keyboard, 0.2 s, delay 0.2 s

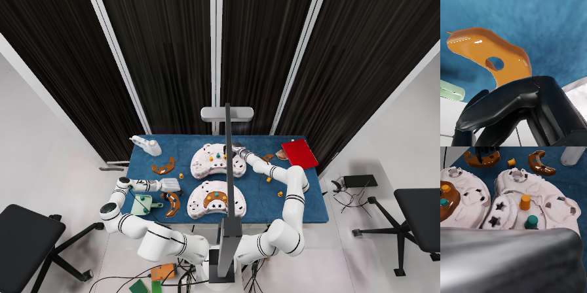R 55 1150 716, -68 71 -21, -32 -3 95, 16, tips -12 96 112, -28 114 140, -35 81 101, -52 80 94, -58 82 63. L -239 1238 492, 11 91 -41, 93 5 37, 62, tips 11 82 134, 24 132 149, 29 81 93, 42 77 76, 60 72 74. Camera 1278, 2 83 56, 100 -2 0

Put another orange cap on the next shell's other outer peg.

R> f4 w1 x16 L> a1 f9 q1 z8
